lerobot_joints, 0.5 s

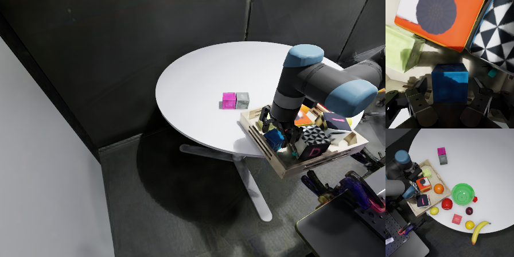R joints -178 -70 134 -154 -90 85, 415 148 49, 0 1 -100, -99 -11 0, 75. Camera 126 542 548, 66 -23 -71, -41 -91 -8
{"j1.pos": -178.3, "j2.pos": -70.1, "j3.pos": 133.8, "j4.pos": -153.9, "j5.pos": -89.8, "j6.pos": 85.3, "grip.pos": 88}

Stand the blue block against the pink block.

{"j1.pos": -178.1, "j2.pos": -69.9, "j3.pos": 133.9, "j4.pos": -154.0, "j5.pos": -89.8, "j6.pos": 85.2, "grip.pos": 41}
